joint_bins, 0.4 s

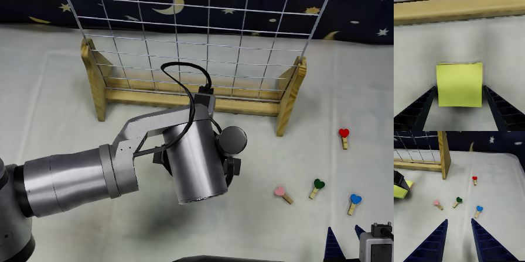R joints 47 -20 14 -143 -6 31 -87, 248 -216 109, 81 12 -58, 14 -99 0, 43. L joints -54 24 -63 -90 37 82 22, 370 28 21, 26 -2 -96, -8 -100 0, 84. Camera 137 14 876, 33 2 -94, 7 -100 0

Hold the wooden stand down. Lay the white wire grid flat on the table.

128 128 128 128 128 128 128 103 125 131 132 118 131 137 126 204
